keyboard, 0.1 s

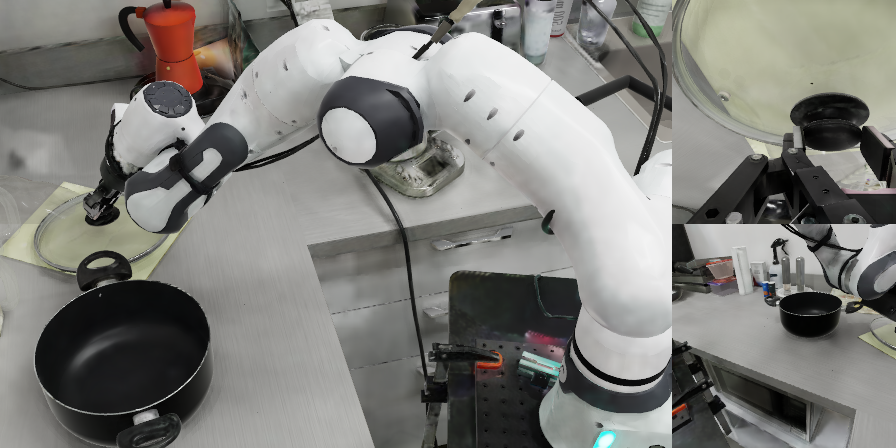R -403 914 1063, -49 83 28, -50 0 -86, 45. Camera 991, 0 67 74, 100 0 0

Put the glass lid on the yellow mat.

> x40
